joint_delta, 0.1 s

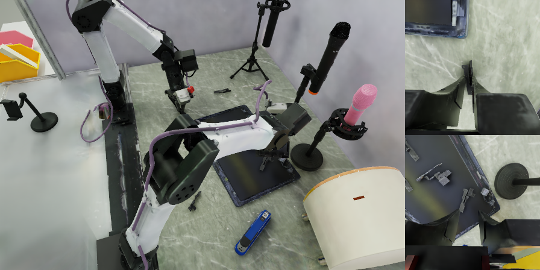R joints 18 117 92 -34 -19 -44, 457 -128 90, 37 46 -81, 89 -43 16, 42. L joints -11 88 42 -34 28 66, 242 208 17, 9 -49 -87, -98 -19 1, 15. Camera 118 -482 741, 19 59 -79, 96 -29 1

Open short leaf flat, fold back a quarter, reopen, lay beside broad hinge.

R521462427651440668498 L501471561347501509485
